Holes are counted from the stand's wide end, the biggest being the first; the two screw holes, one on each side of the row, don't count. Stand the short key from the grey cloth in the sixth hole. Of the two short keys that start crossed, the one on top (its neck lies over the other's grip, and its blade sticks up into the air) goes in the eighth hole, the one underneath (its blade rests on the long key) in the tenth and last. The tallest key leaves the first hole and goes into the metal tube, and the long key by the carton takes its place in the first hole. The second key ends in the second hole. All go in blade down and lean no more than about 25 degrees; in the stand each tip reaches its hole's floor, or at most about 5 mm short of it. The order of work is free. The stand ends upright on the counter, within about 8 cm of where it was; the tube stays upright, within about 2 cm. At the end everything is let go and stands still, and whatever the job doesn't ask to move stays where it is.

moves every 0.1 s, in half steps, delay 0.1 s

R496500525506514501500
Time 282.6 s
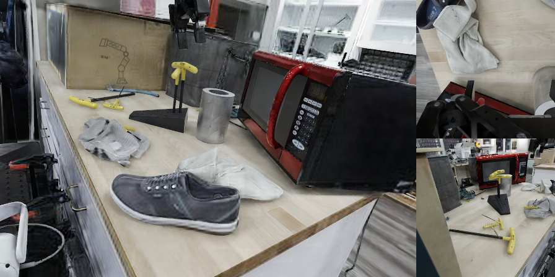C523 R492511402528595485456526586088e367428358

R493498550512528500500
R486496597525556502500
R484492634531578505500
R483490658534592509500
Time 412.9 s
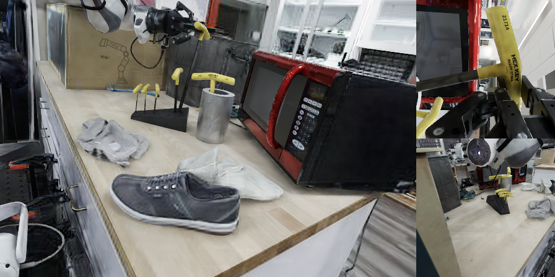C523 R494496475596498474500400507022e396438395

R509502509
R507502509
R505502507
R503502508
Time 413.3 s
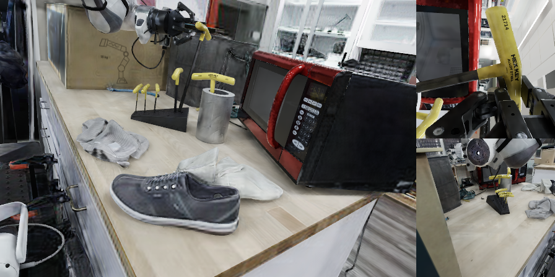C523 R495496476596498473500400507022e396438395

R503502508
R503502508
R503502506
R503502504
R501502504
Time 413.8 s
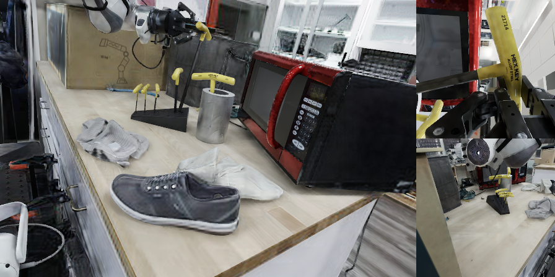C523 R495496476597498474500400507022e396438395

hold
hold
hold
hold
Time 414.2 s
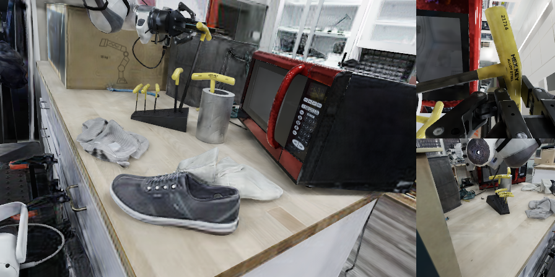C523 R496496477597499475500400507022e397438395

hold
R500498498
R501494496
R504488497
R506480499
R506472499
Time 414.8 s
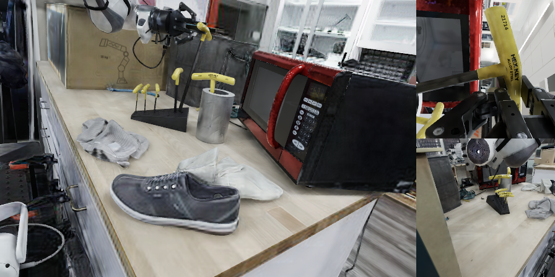C523 R496496477597500475501400506022e397438395

R506464497
R501464494
R500464488495504497490
R498466484495506497490
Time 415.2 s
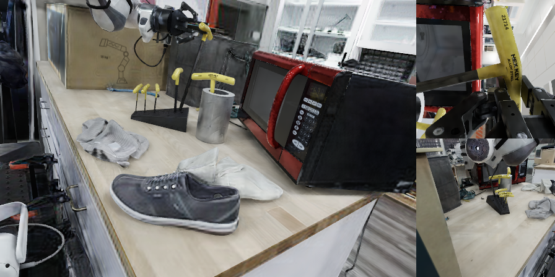C523 R497496479597502477503400504022e397438395

R497466482493506497490
R497466482493506497490
R497466482493506497490
R497468482493506497490
R495472483493506497490
R494478485495504497490
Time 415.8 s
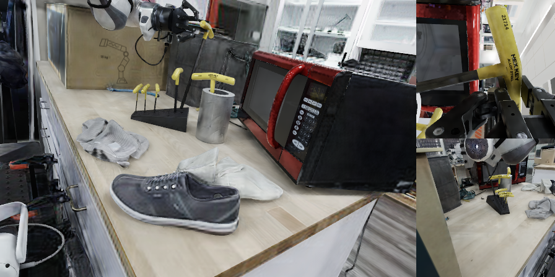C523 R498494478597501476502400505022e397438395

R492486489
R493494495
R493500497
R493504497
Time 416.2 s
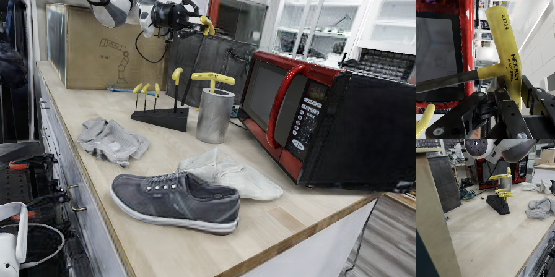C523 R498491477597500474501400506022e396438394

R494504499
R494502499
hold
hold
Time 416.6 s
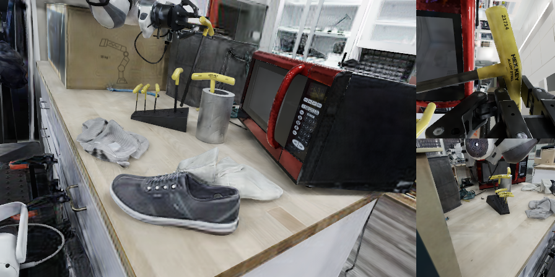C523 R497492477597499475501400507022e396438394

hold
hold
hold
hold
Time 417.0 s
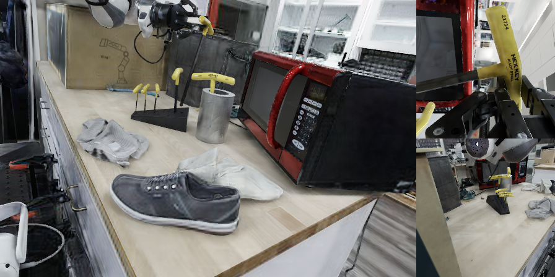C523 R497491477597499475501400507022e396438394

hold
R492500499501498496490
R484500498501498492490
R478498499500498488490
R480496503498496488490
R483494505498496488490
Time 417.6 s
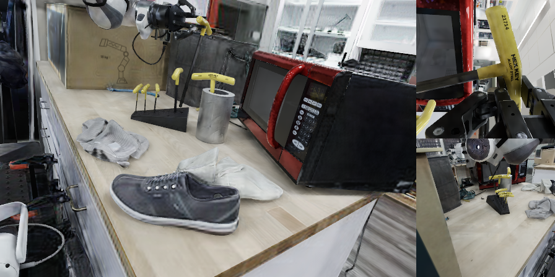C523 R495492476597497474499400507022e395437394

R484494504498494488490
R484492504498494486490
R483492505500494486490
R485494506500496488490
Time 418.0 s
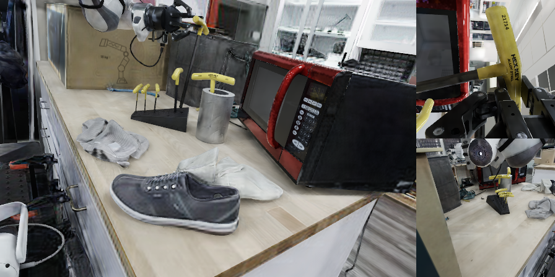C523 R492492476597492475494400507022e394437394

R489494508499496492490
R495494507499496494490
R499494508499496494490
R501492506
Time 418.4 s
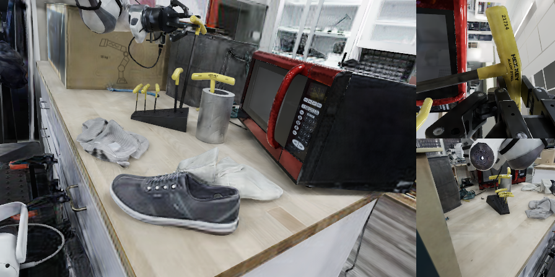C523 R490492476597490476492401508022e394437395

R503492506
R503494506
R503496506
R503498504
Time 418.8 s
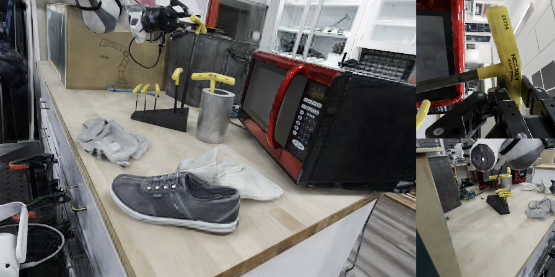C523 R490491476597488477490401508022e394437395

hold
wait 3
R502510498
R501518494
R501522494
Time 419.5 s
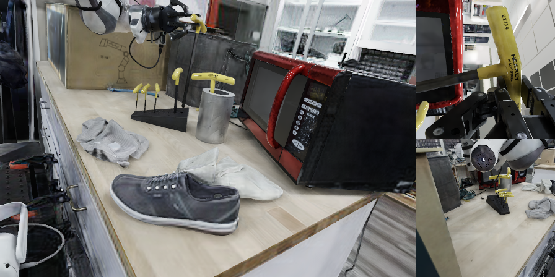C523 R490491477597487478489401508022e394437395

R501524496
R502520500
R502518502
R505514503
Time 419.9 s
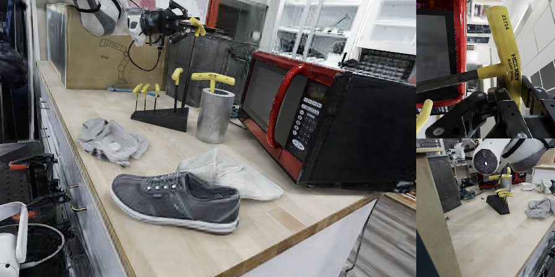C523 R490493475597488478489401508022e394437395

R505514505
R503512508
R503512510
R504512512
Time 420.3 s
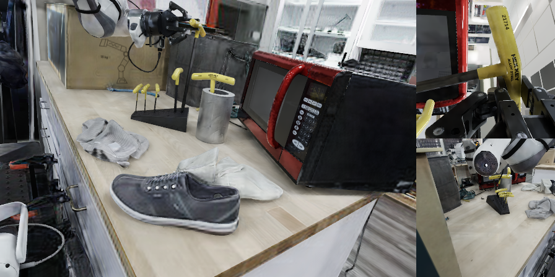C523 R490494475597487478489401508022e394438395

R502510512
R502510514
R502510516
R502510516
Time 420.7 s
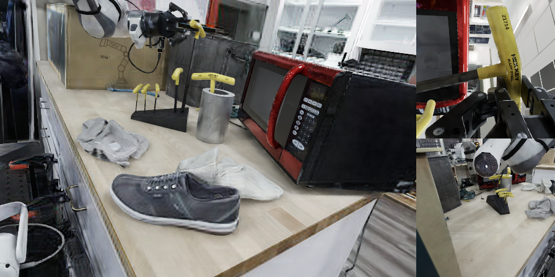C523 R490495476597487478489401508022e395438395

R502510516
R502512516
R504514514
R504514512
R503516510
R503516510
R503516510
R503516510
R504516512
R504516512
R505516509
R505516507
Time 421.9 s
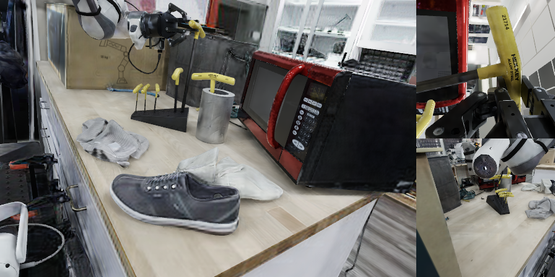C523 R490496476597486478488401508022e395439396

R505506505
R501494504
R498494502
R498494502
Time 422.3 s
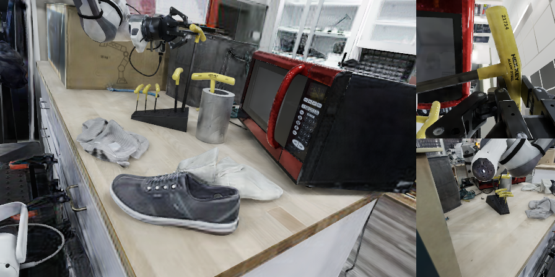C523 R491498477597487477489401508022e397440398

R498494500
R498494500
R498496498
R499496496
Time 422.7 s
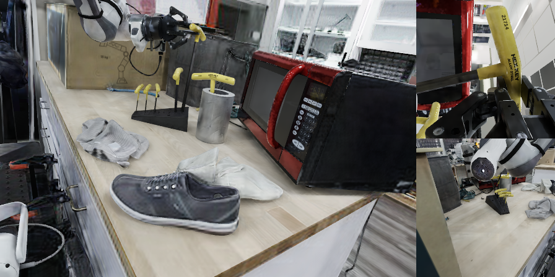C523 R491497477597487477489401507022e396440398

R499498496
R499498496
R497496496
R497496496
R500498486504500501490
R500502476510500500490
R498502458518500499490
R495504442524500496490
R492508430528498496490
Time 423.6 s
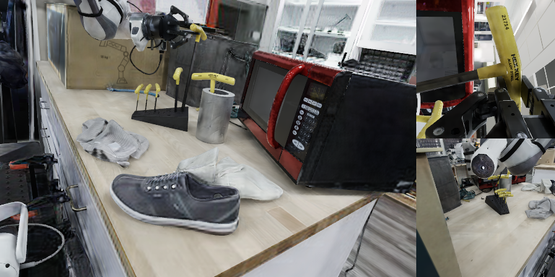C523 R491497475596489476490401503022e396439396

R491510427528498496490
R491508439522498497490
R492510447517498495490
R493514453516498496490
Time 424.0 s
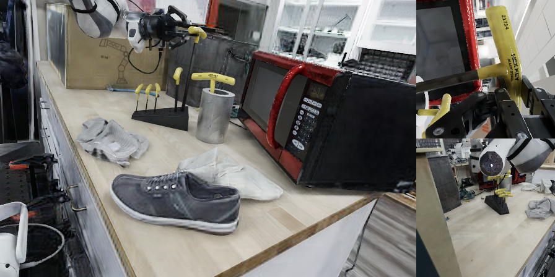C523 R490499467596492474489401491022e393436392

R494514460512498496490
R496518470508498497490
R497520478
R497520482
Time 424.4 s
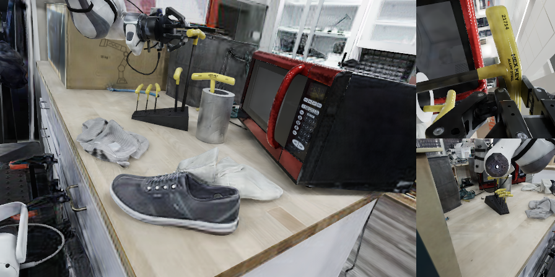C523 R490501464596492474488402486022e392435391

R498522484
R500524488
R500526490
R501526492
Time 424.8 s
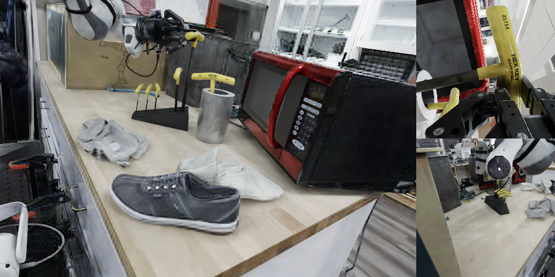C523 R489503462596493474488402485022e392435391

R501522494
R501518494
R501512494
R501510494
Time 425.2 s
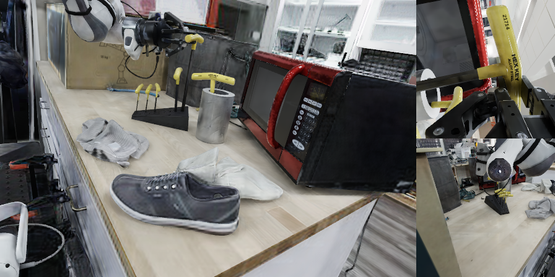C523 R489504462596493474489402485022e392435391

R501510494
R501510494
R501508496
R501504496
R502504498
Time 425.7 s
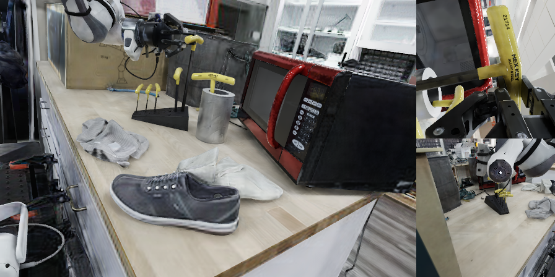C523 R489505462596493474488402484022e392436391

R502504500
R502504502
R502504502
R502504502
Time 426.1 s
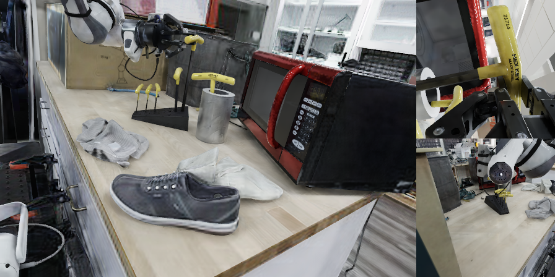C523 R489505461596491474487402485022e393436392

R502504502
R502504502
R502504502
R500504502
R500504502
R500504502500500502516
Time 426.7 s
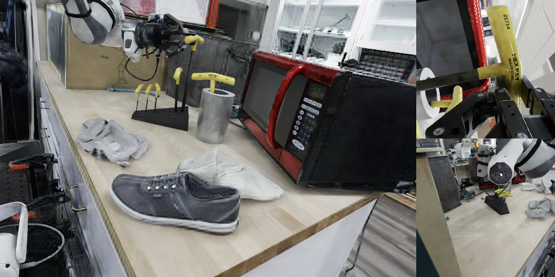C523 R489505461596491474487402485022e393436392

R500504502500500502516
R500504502500500502516
R500502502500500502510
R498494502
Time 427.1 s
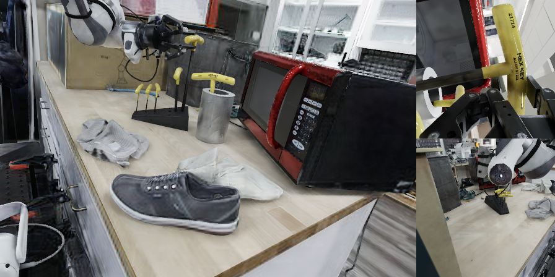C523 R490506461596491474487402485037e393436392

R499490504
R498490502
R498492502
R498494500
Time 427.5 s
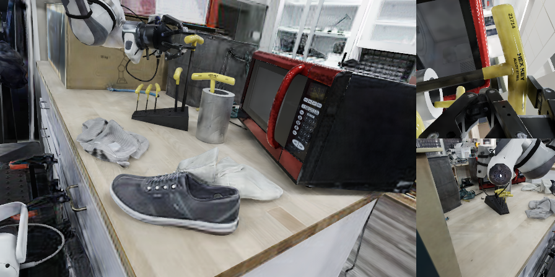C523 R490506462596492474487402484038e393436392

R498496498
R498496498
R497496496
R470496504
R447496510
R429498513
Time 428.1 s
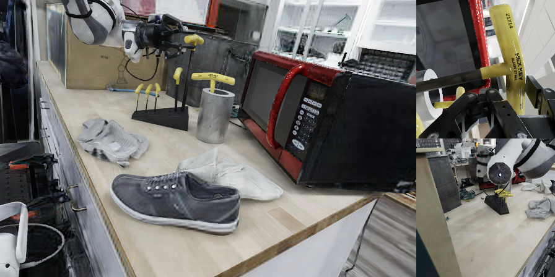C523 R489506463596492475488402484038e393436392

R440496507
R430476507
R420458504
R433460500
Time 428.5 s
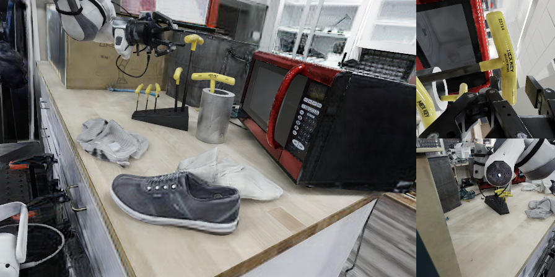C523 R480505466597494475490402483038e390436392

R453470495
R478482487
R493494481497504496500
R497500480497504496500
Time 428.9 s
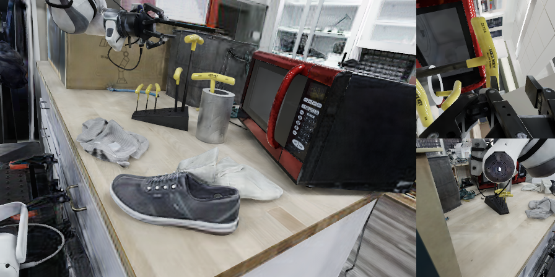C523 R473501468597494476489402483038e387434391

R497500480497504496500
R498500484
R497500490
R497498496
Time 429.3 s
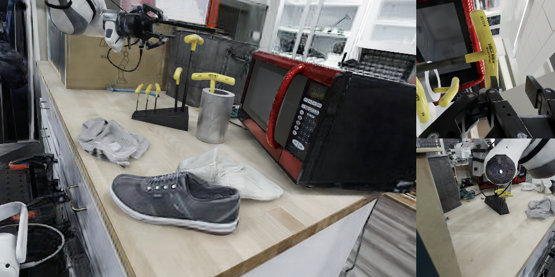C523 R473501466596492474488402485038e387434391

hold
hold
hold
hold
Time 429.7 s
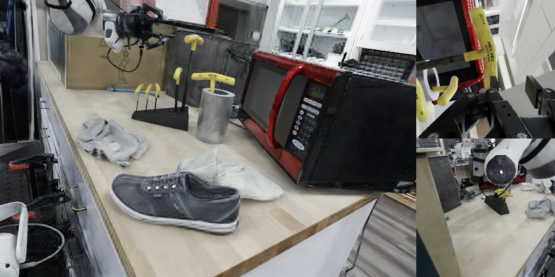C523 R473501466596492474488402485038e387434391

hold
hold
hold
hold
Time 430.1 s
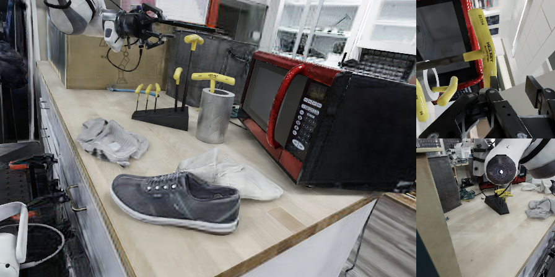C523 R472501466596492474488402485038e387434391

hold
hold
hold
hold
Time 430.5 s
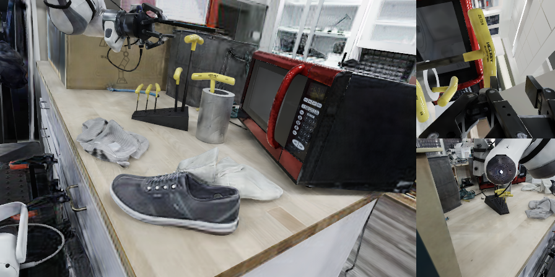C523 R473501466596492474487402484038e387434391

hold
hold
hold
hold
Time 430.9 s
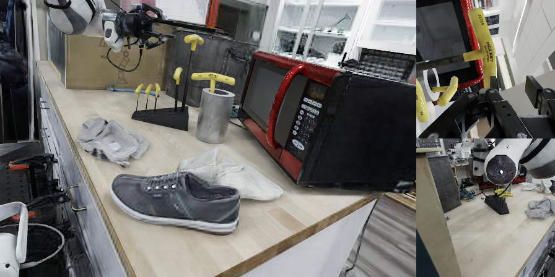C523 R473501466596492474487402484038e387434391

hold
hold
hold
hold
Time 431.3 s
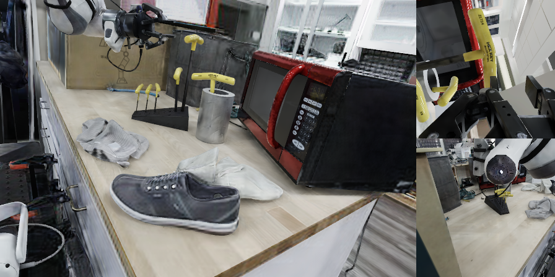C523 R473501466596492474487402484038e387434391

done
